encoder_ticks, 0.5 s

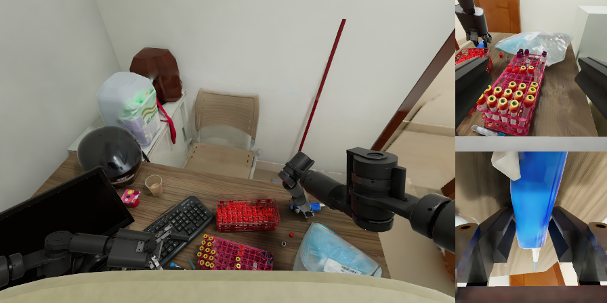R joints -33 111 -10 6 54 63 -57, 584 -353 22, 19 -49 -85, 98 9 16, 32. L joints -89 -52 144 -87 52 -45 -58, 332 115 193, -2 -97 -25, -100 2 0, 76. Torso joints 288. Base. Camera 120 -2 860, 68 0 -73, 0 -100 1
1670,3314,1933,2122,2665,2759,1400,32,1030,1457,3681,1061,2640,1533,1391,76,288,0,0,2048

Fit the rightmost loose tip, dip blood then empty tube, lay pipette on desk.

1670,3316,1932,2129,2672,2757,1399,48,1163,1461,3628,973,2632,1641,1457,55,288,0,0,2047
